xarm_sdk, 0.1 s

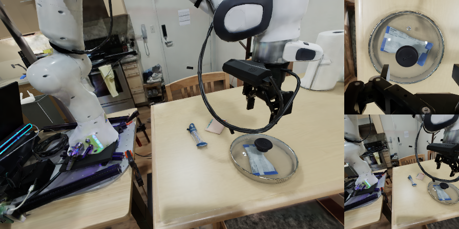R 587 -253 186, -3 -2 -100, -7 100 -1, 90. Camera 304 -589 479, 5 84 -53, 97 -17 -17
arm.set_servo_cartesian([587.1, -253.3, 185.6, -179.1, -1.6, -176.1])
arm.set_gripper_position(850)

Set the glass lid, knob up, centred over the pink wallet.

arm.set_servo_cartesian([613.6, -261.2, 143.8, -179.9, -0.2, -175.7])
